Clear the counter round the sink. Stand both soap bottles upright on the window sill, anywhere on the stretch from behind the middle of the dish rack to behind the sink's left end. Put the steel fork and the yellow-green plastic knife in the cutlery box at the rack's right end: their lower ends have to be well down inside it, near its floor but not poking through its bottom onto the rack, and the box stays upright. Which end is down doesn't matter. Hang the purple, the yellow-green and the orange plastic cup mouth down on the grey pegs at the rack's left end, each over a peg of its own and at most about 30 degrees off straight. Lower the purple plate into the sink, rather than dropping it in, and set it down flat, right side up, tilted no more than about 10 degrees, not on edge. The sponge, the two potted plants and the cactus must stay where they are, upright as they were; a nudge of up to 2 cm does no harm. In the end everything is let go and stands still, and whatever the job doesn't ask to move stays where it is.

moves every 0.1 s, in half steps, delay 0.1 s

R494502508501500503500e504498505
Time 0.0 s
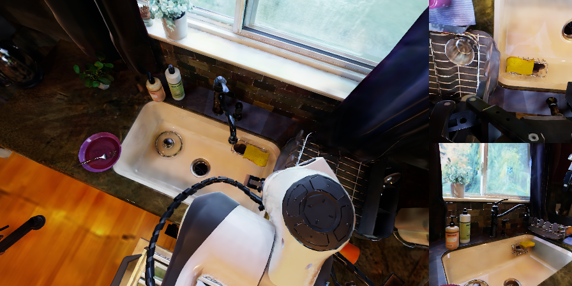C571 R538640268515597517406508534090e470576150

R474510531501504510500e513492521
R446522565500508517500e528484545
R415536597498510525500e538478572
R385546618495512533500e543478594
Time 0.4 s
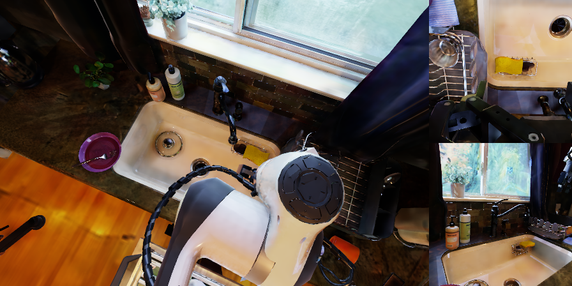C571 R530643276506598517407500538090e474574156

R355556629492516540500e541484614
R327568632487520544500e535492630
R297578626481522545500e525504642
R273588615474522545500e509520651
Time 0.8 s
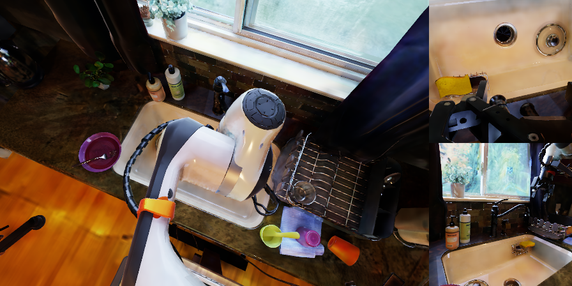C571 R497657302479597510417477550090e481572179

R254596597467524545500e494534655
R243602573459526543500e479550652
R241604547455524537500e461562640
R249600521454524532500e448572624
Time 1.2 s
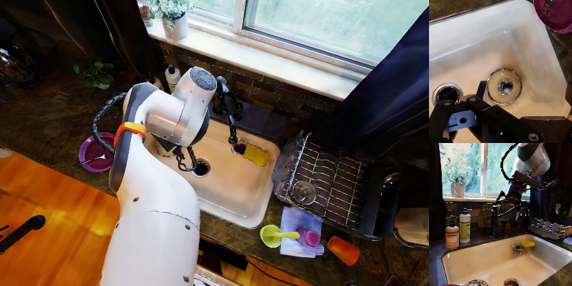C571 R444679318450586492437470571090e479580210

R271594500452524528500e446576606
R294588484453520524500e442578586
R318578474458516520500e443574570
R358564472465514513500e452564550
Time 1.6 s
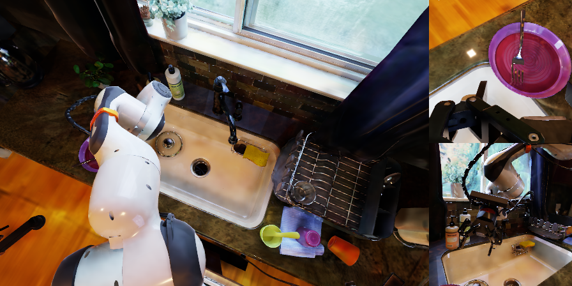C571 R397700316432569474454488588090e468595230

R401544475473510508500e465546530
R445522489485506504500e480526515
R479504498496502502500e494510506
R501496503
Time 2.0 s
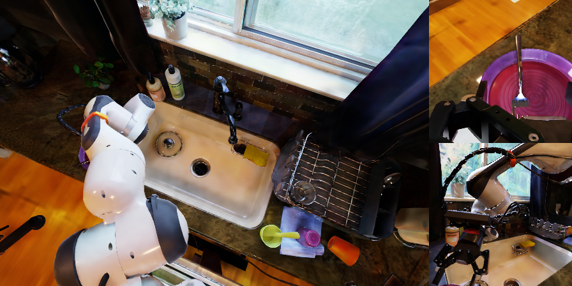C571 R378709311427560467459500591090e460604237

R502496501
hold
hold
hold
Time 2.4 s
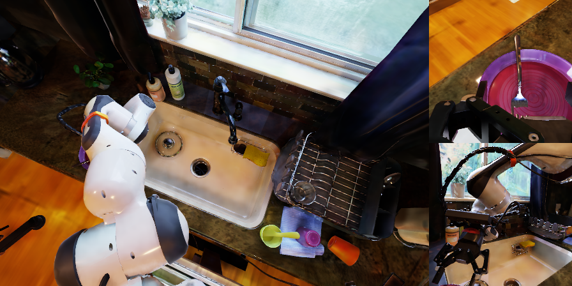C571 R378708312427560468459500591090e461604237

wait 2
R496496499505502489460
R492494497508502477460
R484488492513502466460
R481488492515500464460
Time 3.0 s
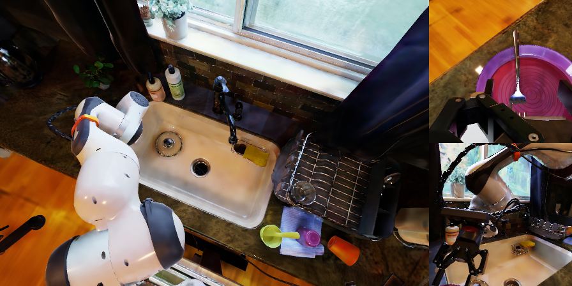C571 R377707312434569471460500592071e458602234

R484510494513502466464
R483526493512502472475
R482550490507502483486
R484552492502502494500
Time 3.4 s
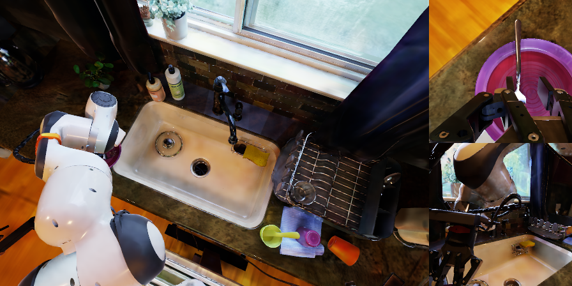C571 R373710310450584478460500592032e452599229

R493546500
R492532502
R488522497
R488524497
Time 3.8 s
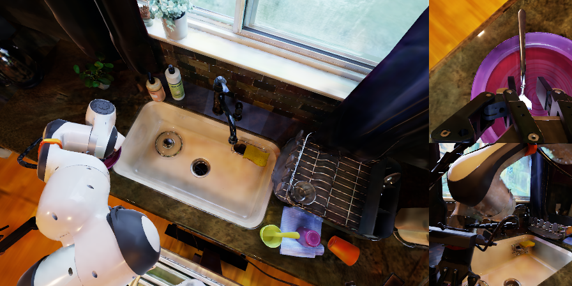C571 R371718309451585479461501592031e449602230

R491520499
R493514500
R496510499
R494514498
